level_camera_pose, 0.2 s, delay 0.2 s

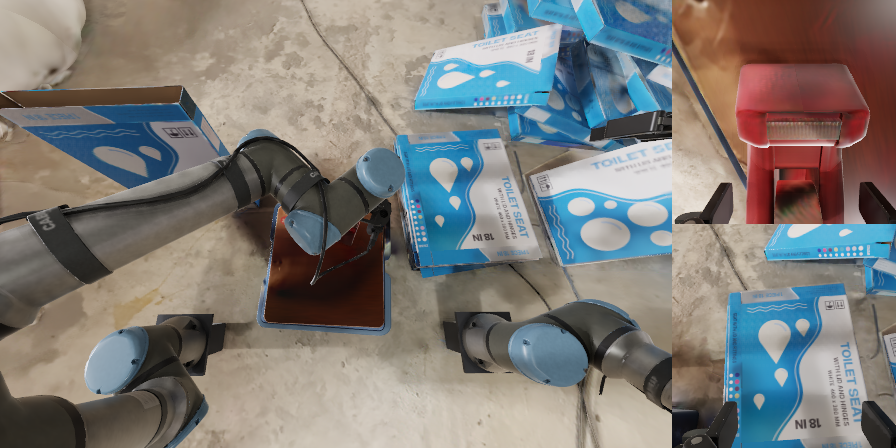R 498 349 287, -1 87 49, 100 1 0, 87. L -13 611 229, -26 96 10, -35 0 -94, 88. Camera 968, 0 94 33, 100 0 0
R624587322499587549600501500087 L497653307474596510465500406088

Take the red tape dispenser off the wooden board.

L496654307474596510465500406088
